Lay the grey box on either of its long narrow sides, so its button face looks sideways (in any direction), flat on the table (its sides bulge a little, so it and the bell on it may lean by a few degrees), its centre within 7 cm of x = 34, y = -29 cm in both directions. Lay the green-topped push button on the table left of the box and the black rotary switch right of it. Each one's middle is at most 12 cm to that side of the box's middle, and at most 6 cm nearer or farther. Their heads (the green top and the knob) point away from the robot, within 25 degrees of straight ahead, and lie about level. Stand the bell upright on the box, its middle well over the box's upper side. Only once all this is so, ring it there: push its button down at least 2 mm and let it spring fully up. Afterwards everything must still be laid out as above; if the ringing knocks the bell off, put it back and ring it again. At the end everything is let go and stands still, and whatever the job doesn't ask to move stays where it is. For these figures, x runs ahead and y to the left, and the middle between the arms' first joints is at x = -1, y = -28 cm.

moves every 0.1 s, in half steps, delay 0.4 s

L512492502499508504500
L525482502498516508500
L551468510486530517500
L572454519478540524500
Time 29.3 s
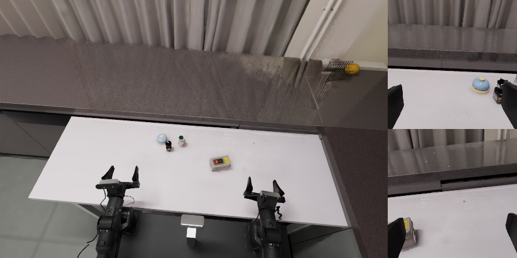C555 R577711331510516598599508489100 L430708342503511599600497497100

L588460532467548530500
L599472544462548528500
L612490550458550526500
L620502553458550526500
L632516553460552525495
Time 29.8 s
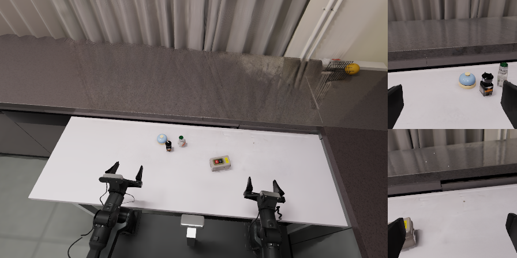C555 R577711331510516598599508489100 L439703345521523595597508477100

L641526551463554524495
L654536543466556521500
L663544535467558517500
L669552522470556514500
L671560510473556512500
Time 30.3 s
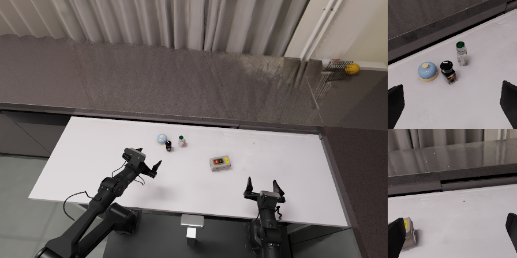C555 R577711331510516598599508489100 L466705357544558569577515438096

L669562495477554507500
L667562484478552503500
L660560471479548500495
L653554463480546496495
L620532459485538493500
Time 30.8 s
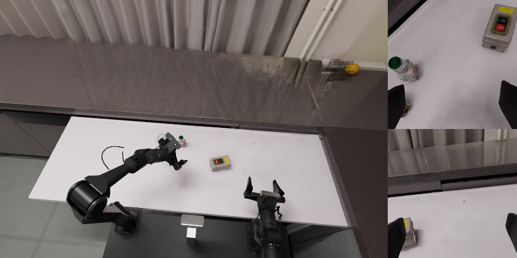C555 R577711331510516598599508489100 L498722366553576537546511412096

L591510458488530490500
L555480461491518489500
L534460465492512487500
L523448467492508487500
L519446468492506487500
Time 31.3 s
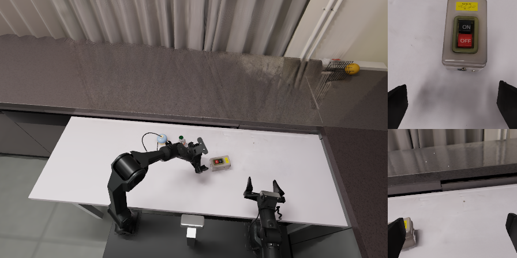C555 R577711331510516598599508489100 L520740365555581518524505403091

L517448468492506487500
L517448468492506487500
L515452471494506487500
L511462478497504491500
L506478487497504495500
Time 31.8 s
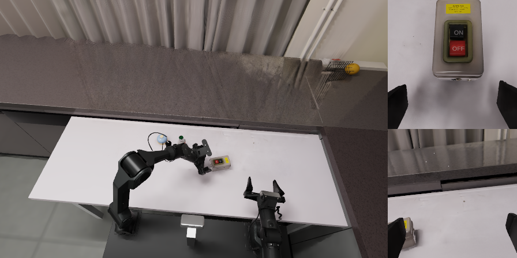C555 R577711331510516598599508489100 L522740364556581516522504403091

L502492492
hold
hold
hold
hold
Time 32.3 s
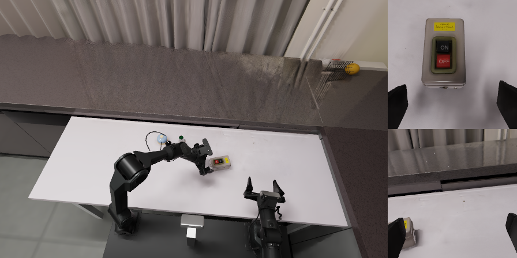C555 R577711331510516598599508489100 L524734361561579512520500402091

L501506509
L505510516
L515530524
L524552529
L532572525
L537576522
L534566519
L532556512
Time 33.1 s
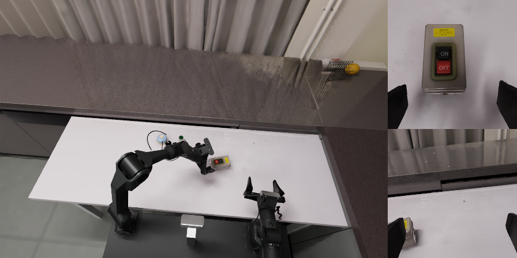C555 R577711331510516598599508489100 L528738363561578511518499402091

L520536509
L513524506
L507512504
L504506501
L502504501502498501460
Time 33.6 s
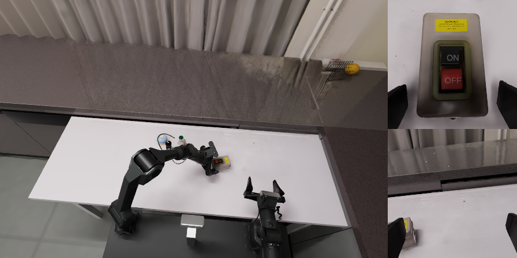C555 R577711331510516598599508489100 L533749366561578512520500402091

L502504501502500501460
L500504500501500503460
L498504499499500502460
L498504499499500502460
L498504499501500503460
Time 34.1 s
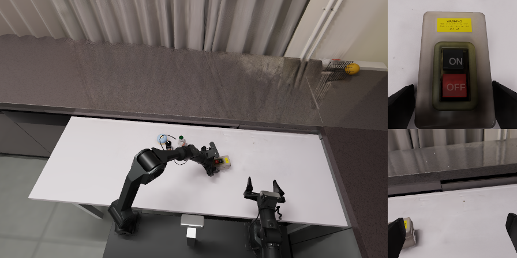C555 R577711331510516598599508489100 L534750366561578513521500402061

L498504499
L498504499
L498504499
L498504499
L498504499
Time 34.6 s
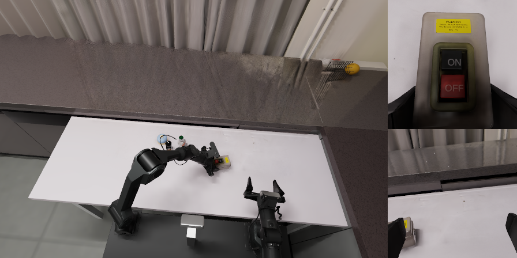C555 R577711331510516598599508489100 L534750366561578513521500402061

hold
L498504499
hold
L498504499
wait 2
R495490503496498507500 L498492499501502498490
R489478507489496513500 L498480499503502497490
R473452519477492533500 L496454501504498493490
R461416532469488545500 L494428500504496487490
R444392549463486556493 L483414501493488481490
R434392563458486560493 L477402505485480476490
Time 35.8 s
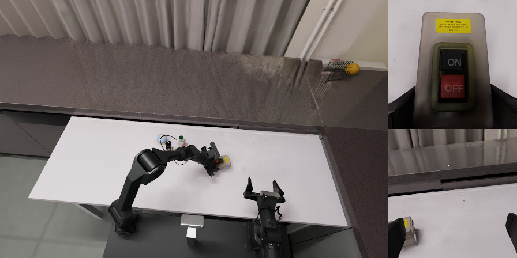C555 R577713331509520598599509489100 L534750366561578513521501402061

R423406578452488558493 L466406508465468470490
R414416586446490556500 L457418503450460467490
R403434593443494553494 L454422498443458463490
R396448595441494546500 L456422494441456460490
R380468594440494544495 L460414494440458458490
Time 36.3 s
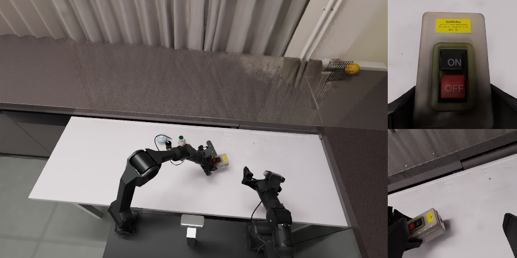C555 R564697342486551585589544488091 L527741365564576514530492405061

R370478591439494541500 L463410492439458455490
R366498579438496535495 L465404491440460451490
R365506568442496530500 L468400490441462448490
R385516545455496523500 L472398489446466445490
R405520528469496517500 L476396490449468444490
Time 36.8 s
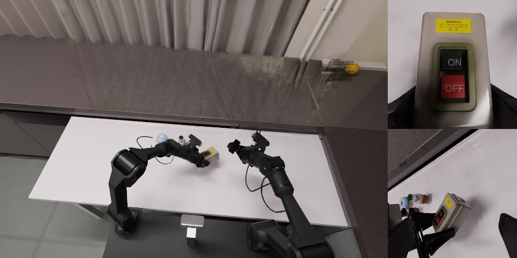C555 R545694361468576557576557467084 L516733365572569510551457426061

R438504510486496512500 L486408491459476451490
R460486500497496510500 L496416492470484457490
R478464495506496508500 L507432492482494465490
R487450494508496509500 L513442492488500471490
R491446489508496509500 L518448491493502475490
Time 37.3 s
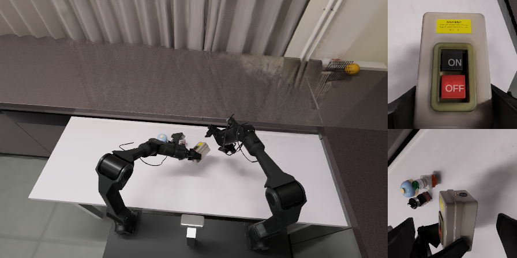C555 R524708374460587530569550448081 L506723365582555512555426461061

R492446487508496507500 L518450491495504475490
R492444487508496507500 L518450491495504475490
R494444487508496507500 L518450491495504475490
R494450487506496506500 L518456491496504480490
R495464488505496506500 L513466492499506485490
